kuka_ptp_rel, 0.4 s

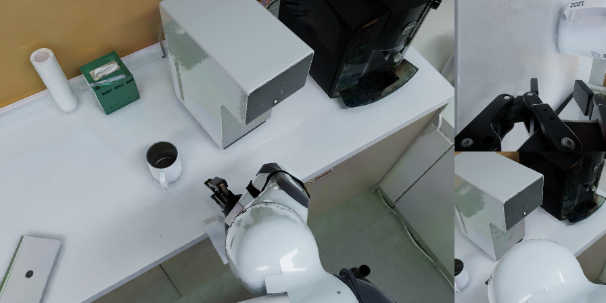R joints -13 11 -8 -145 134 141 -69, 529 -134 52, 82 16 -55, 55 9 83, 41. Camera 155 26 1019, 41 -23 -88, -48 -88 0

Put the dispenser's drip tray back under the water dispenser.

PTP_REL {A1 2.46, A2 -1.10, A3 2.39, A4 -1.45, A5 0.92, A6 -0.03, A7 -0.87}
GRIP(41.4)
